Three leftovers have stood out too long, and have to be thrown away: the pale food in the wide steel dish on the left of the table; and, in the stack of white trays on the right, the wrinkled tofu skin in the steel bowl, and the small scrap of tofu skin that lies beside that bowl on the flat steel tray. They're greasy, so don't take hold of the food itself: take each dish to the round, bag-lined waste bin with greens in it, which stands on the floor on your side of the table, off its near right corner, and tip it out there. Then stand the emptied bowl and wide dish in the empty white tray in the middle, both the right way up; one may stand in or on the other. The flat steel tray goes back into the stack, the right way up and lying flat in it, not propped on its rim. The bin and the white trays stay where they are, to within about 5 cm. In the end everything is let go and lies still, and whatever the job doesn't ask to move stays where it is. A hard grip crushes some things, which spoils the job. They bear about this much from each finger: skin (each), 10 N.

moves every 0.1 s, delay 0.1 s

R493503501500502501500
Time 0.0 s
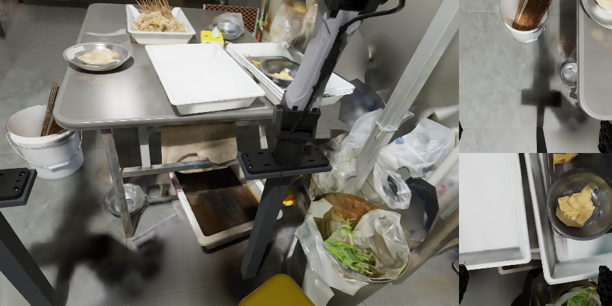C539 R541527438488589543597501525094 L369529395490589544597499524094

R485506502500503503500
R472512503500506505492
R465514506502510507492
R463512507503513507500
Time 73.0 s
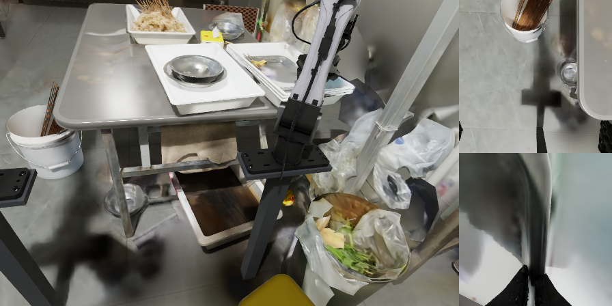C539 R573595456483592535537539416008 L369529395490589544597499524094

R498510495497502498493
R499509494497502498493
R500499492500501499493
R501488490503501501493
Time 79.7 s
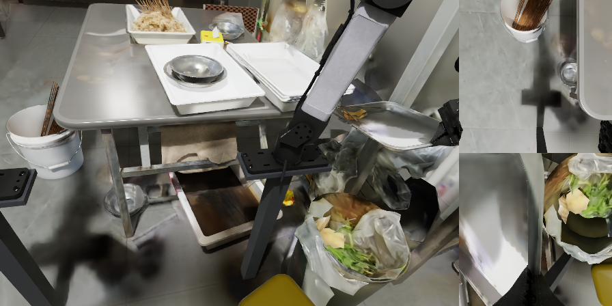C539 R618572357503587549525546415002 L369529395490589544597499524094

R484521479494496516498
R486521477493495516498
R491523472490495515498
R486521479493496515498
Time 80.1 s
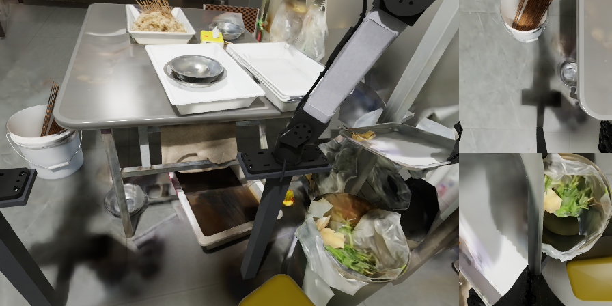C539 R624575348504592538526536410002 L369529395490589544597499524094

R486522478492496515498
R488523476490496515498
R490524475489496514498
R493526472485496513498
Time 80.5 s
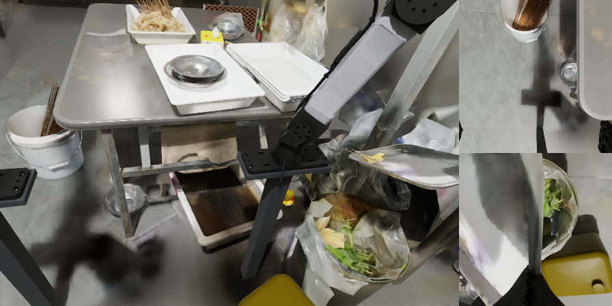C539 R630577339507596526529523407002 L369529395490589544597499524094

R495527471482495512498
R496525475478495510498
R496524479476495509498
R491521493475496508498
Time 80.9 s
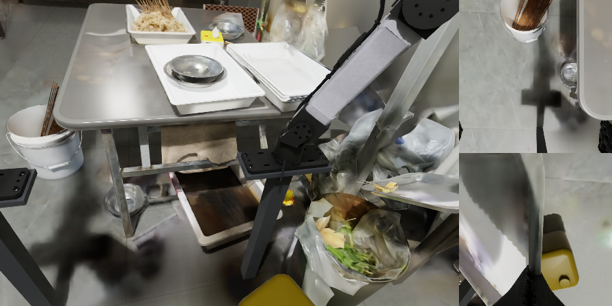C539 R636579329511599507531503405002 L369529395490589544597499524094

R484520504475497508498
R476512513473499506498
R475502516471501502498
R475497519470502499498
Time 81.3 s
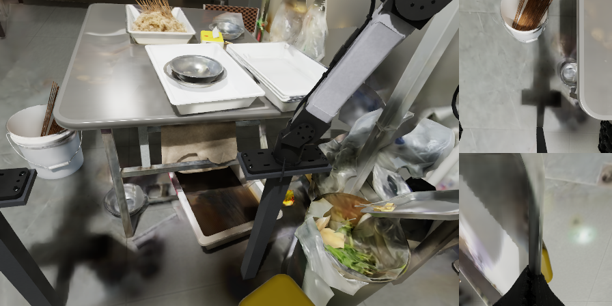C539 R638583334514598487538483409002 L369529395490589544597499524094

R474496520469504498498
R470498520469505498498
R467498519468507497498
R471499505474508500498
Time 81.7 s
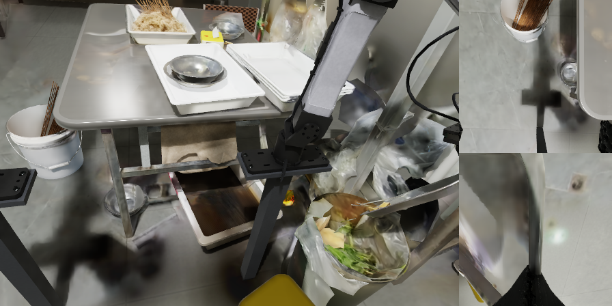C539 R636580346524592470539462416002 L369529395490589544597499524094

R470497503472509498498
R470495501472509497498
R468497500472508498498
R469495500474507498498
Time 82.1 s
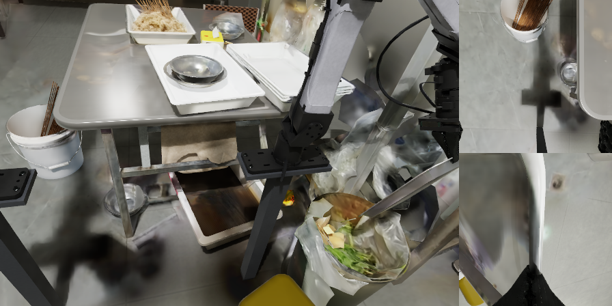C539 R631579357531583454536445425002 L369529395490589544597499524094

R470495492474508498498
R469494490474507499498
R470494488475507500498
R471494485476507501498
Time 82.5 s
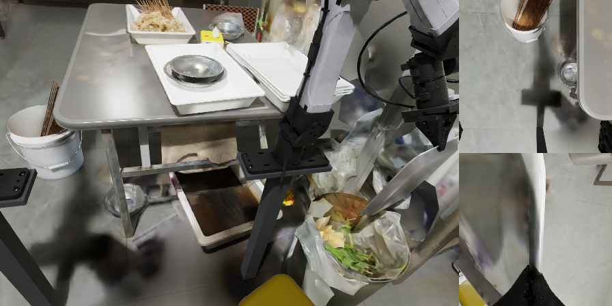C539 R629578364537576447531436430002 L369529395490589544597499524094

R471495480477506503498
R471497479477506504498
R471497479477505505498
R471497480477504505498
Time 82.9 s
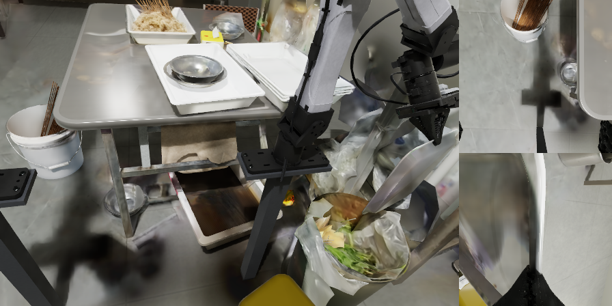C539 R628577367540572443526432432002 L369529395490589544597499524094

R472497481476504505498
R473498478477504506498
R475498476477504506498
R477499473478504507498
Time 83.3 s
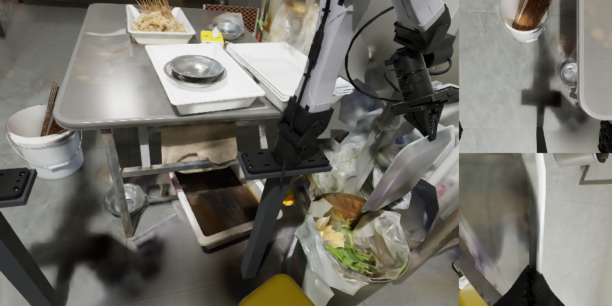C539 R626576369541570441524430433002 L369529395490589544597499524094

R478499473478503508498
R478499474479502508498
R478500474479502508498
R480499476480502508498
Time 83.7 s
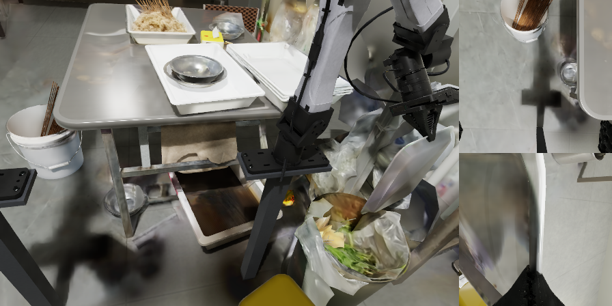C539 R625577368540569439523428434002 L369529395490589544597499524094

R485495480482502506498
R491491484485501503498
R495490487489500501498
R498491490491500500498
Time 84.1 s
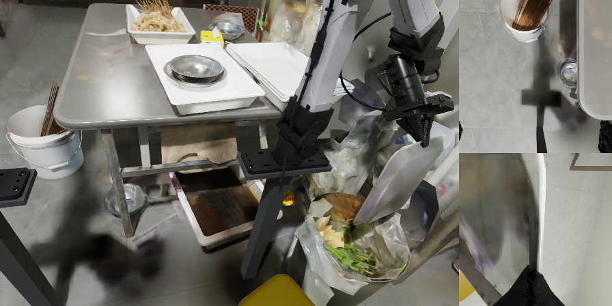C539 R621578365535564432527424442002 L369529395490589544597499524094

R499493493494500499498
R500495496496500499498
R501497498
hold
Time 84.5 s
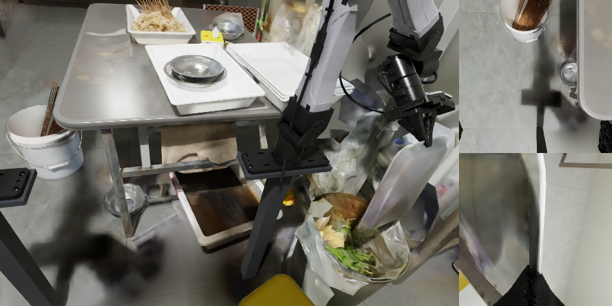C539 R620576363535560428527420447002 L369529395490589544597499524094

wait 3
R500500501503500501498
R500500501506500503498
R500499501512500506498
R500498503519499509498
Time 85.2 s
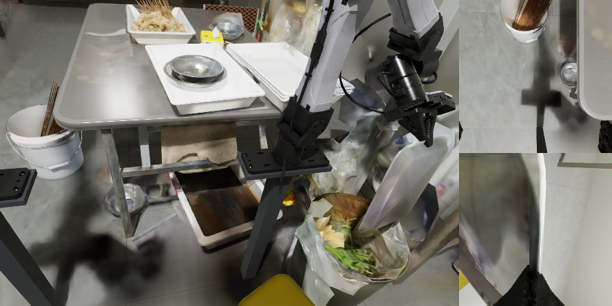C539 R620576363535559427527419447002 L369529395490589544597499524094

R502495505525499510498
R504492508528498510498
R504493512530497511498
R502495513531496512498
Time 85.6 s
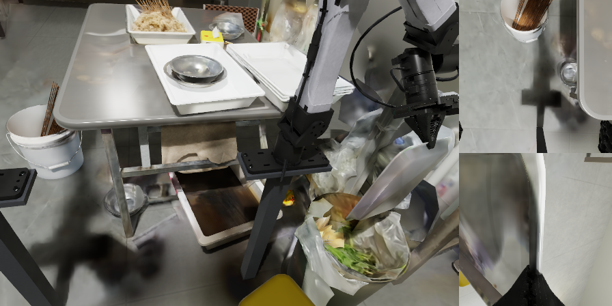C539 R620575361526574438532433433002 L369529395490589544597499524094

R501495514532496513498
R500495515533495512498
R500495516533495512498
R500497518534495512498
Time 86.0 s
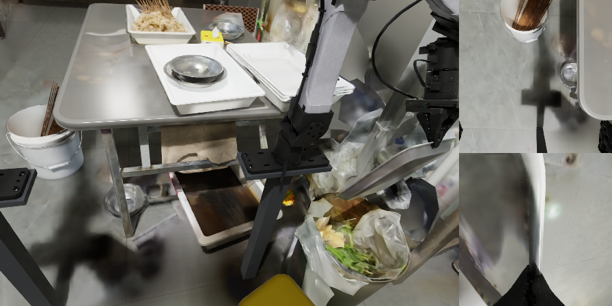C539 R620574359516589457537455419002 L369529395490589544597499524094

R499499519534496513498
R499500520535497513498
R497500520536498512498
R496499520537499511498
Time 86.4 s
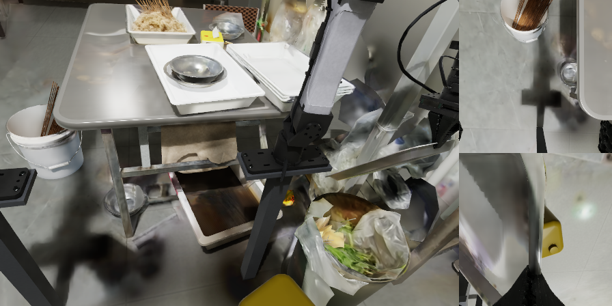C539 R620573358504598479539479410002 L369529395490589544597499524094

R494498521537500510498
R494497522538501509498
R492495524539502508498
R492494525539503507498
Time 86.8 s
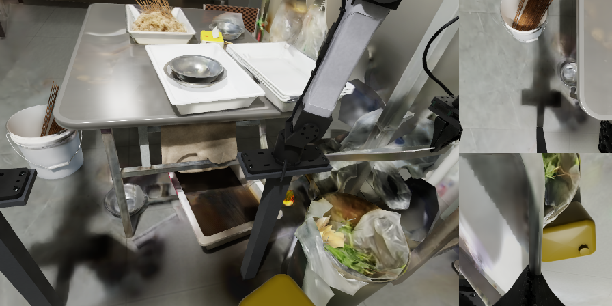C539 R618574357492600502536505407002 L369529395490589544597499524094

R491492527539505506498
R491490528540506506498
R490487532540508505498
R489485534541510504498
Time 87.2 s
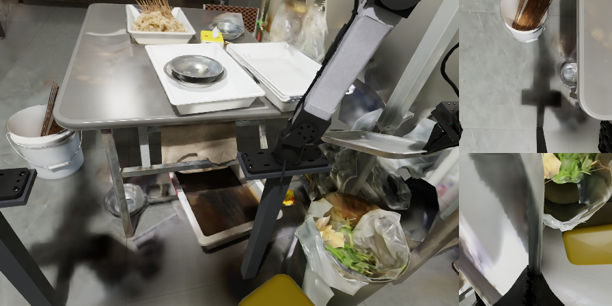C539 R614576357484595526528530409002 L369529395490589544597499524094

R487480544541511503498
R484477552542512504498
R481476562538510504498
R483473566534510503498
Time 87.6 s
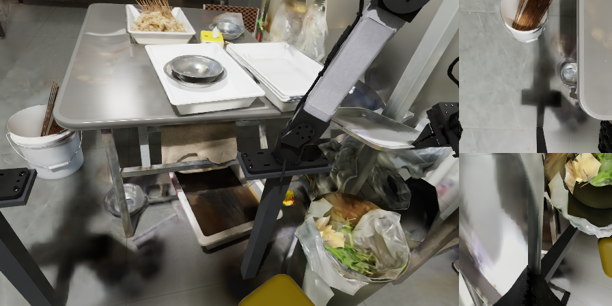C539 R609576362482586549520552417002 L369529395490589544597499524094

R487470564529510500498
R489468566524509498498
R490470566520509498498
R491474566518508498498
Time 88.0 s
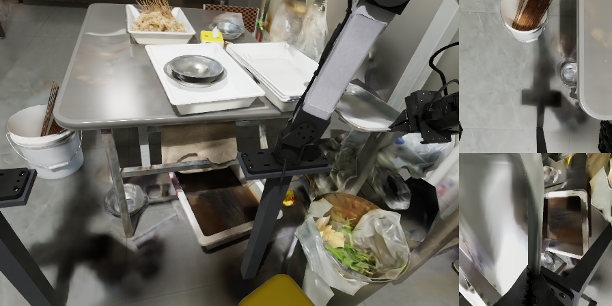C539 R602574375479578560517563424002 L369529395490589544597499524094

R499478552517509498498
R501479550516509498498
R500480552516508498498
R495479560515506497498
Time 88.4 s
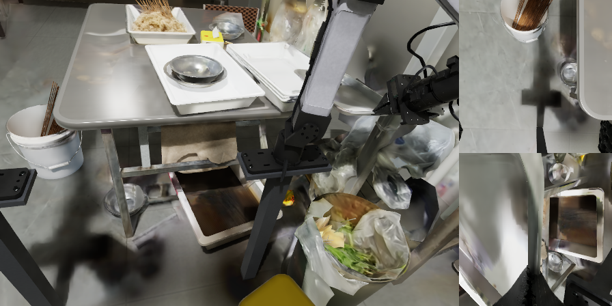C539 R598572387479577560517563424002 L369529395490589544597499524094

R497478552516506497498
R497477551517506498498
R496478553517505499498
R491478560516503499498
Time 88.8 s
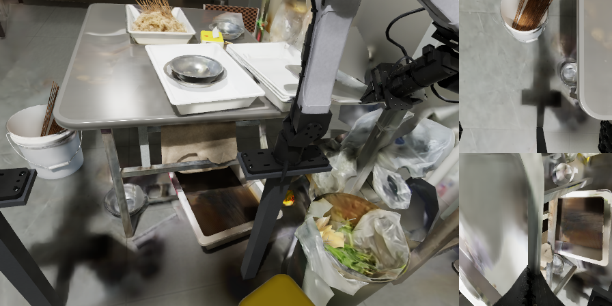C539 R594572398479579557520561423002 L369529395490589544597499524094

R493476552517503500498
R494475552518503501498
R493476554518503501498
R488476561518500501498
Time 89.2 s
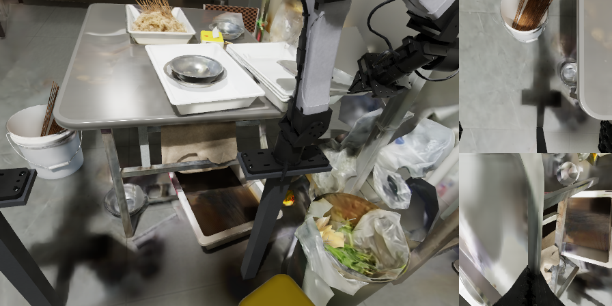C539 R590571409479580555522559423002 L369529395490589544597499524094

R489476552518500501498
R491475552518500501498
R490476554517500502498
R486476561517497501498
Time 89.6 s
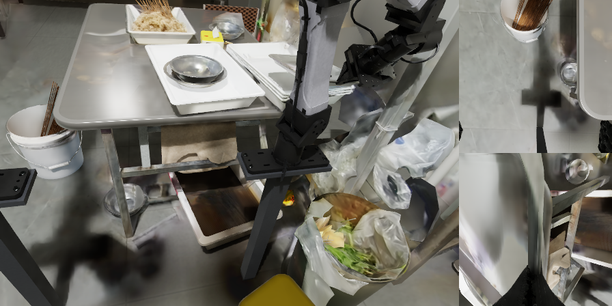C539 R585570420477580555523559423002 L369529395490589544597499524094

R490476551516498501498
R492476550516499501498
R492477553515499501498
R489477561516497500498
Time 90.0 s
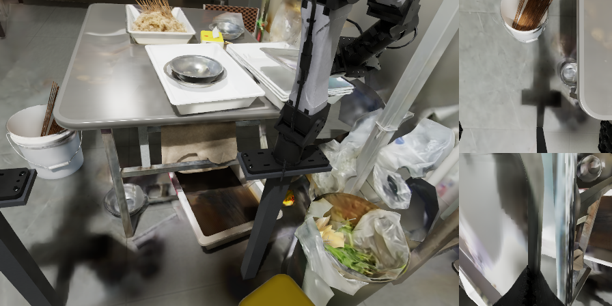C539 R581570429475580555525560424002 L369529395490589544597499524094

R492476554516496501498
R496482554515497499498
R497488556513497498498
R496489553513497498498
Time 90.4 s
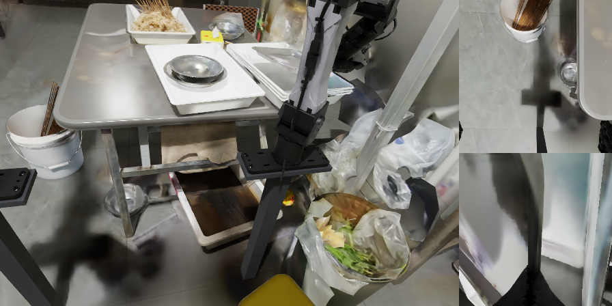C539 R576572439475582552526557422002 L369529395490589544597499524094

R497495546512497498498
R503496538512498497498
R504498534511498497498
R501500531511497498498
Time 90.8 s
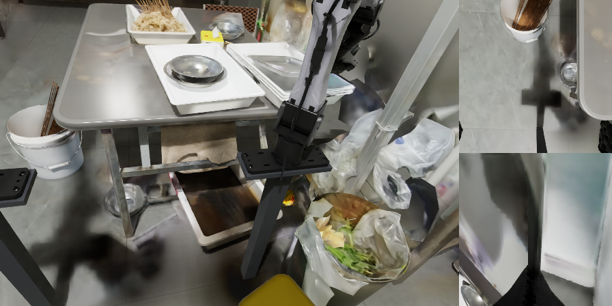C539 R574578445477585547529552420002 L369529395490589544597499524094

R499499529511496500498
R498496528512496501498
R497495526512496501498
R496497523510496502498
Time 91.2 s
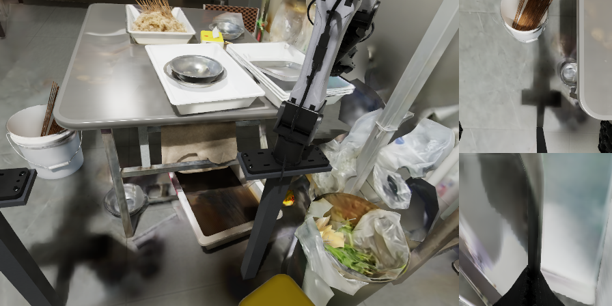C539 R575581447480587546530550419002 L369529395490589544597499524094

R495499521509497502498
R495501519508497502498
R495503517507497502498
R495503515506497503498
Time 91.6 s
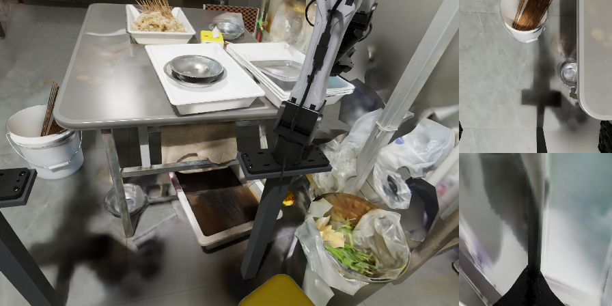C539 R576582450482586547532551420002 L369529395490589544597499524094

R494502513506497504498
R493501512506497504498
R493500511506497504498
R493500511506497504498
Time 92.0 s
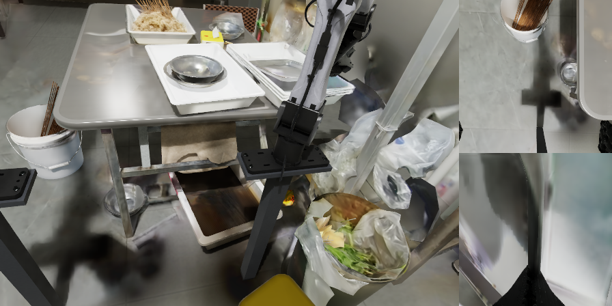C539 R576583450482586548532551420002 L369529395490589544597499524094

R493500511506497504498
R494500510505497503498
R495499507504498503498
R495497505503498503498
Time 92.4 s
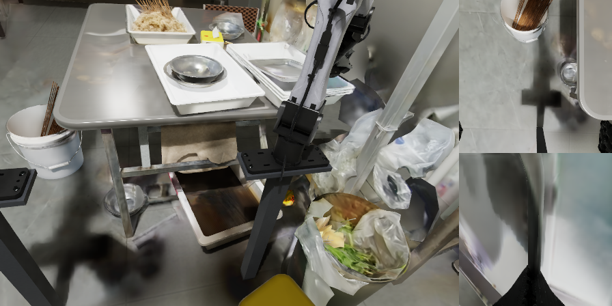C539 R575584452481585549533553422002 L369529395490589544597499524094

R496496503503498502498
R496496503502498502498
R496496503502499502498
R497496502
